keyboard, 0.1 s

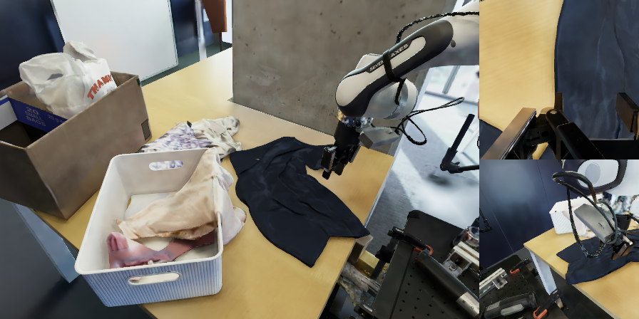R 278 591 670, -18 97 -15, -79 -23 -57, 58. Camera 689, 0 63 78, 100 0 0

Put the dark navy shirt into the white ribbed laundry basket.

> f3 w2 x6
